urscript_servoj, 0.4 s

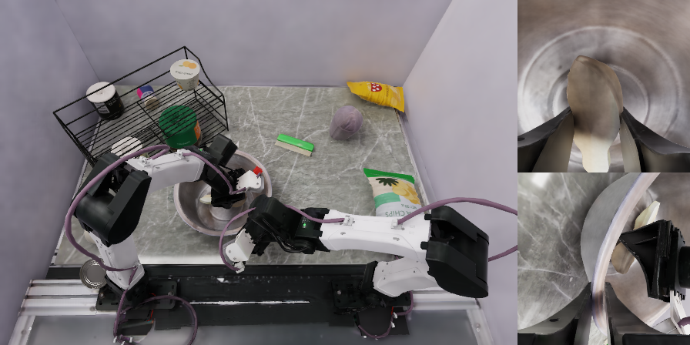R joints 66 81 44 -13 -2 -71, 168 12 101, 23 61 -76, 59 53 61, 15. L joints -34 106 63 -33 23 52, 273 74 28, -2 -46 -89, -100 0 3, 44. Camera -123 8 861, 51 -2 -86, -1 -100 2
servoj([1.1448, 1.4143, 0.7598, -0.2206, -0.0338, -1.2311]) # right
rq_move(212) # right
servoj([-0.6012, 1.8469, 1.1051, -0.5698, 0.3953, 0.9034]) # left
rq_move(125) # left

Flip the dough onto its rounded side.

rq_move(235) # right
servoj([-0.5440, 1.6445, 1.0253, -0.3945, 0.5164, 0.6873]) # left
rq_move(131) # left
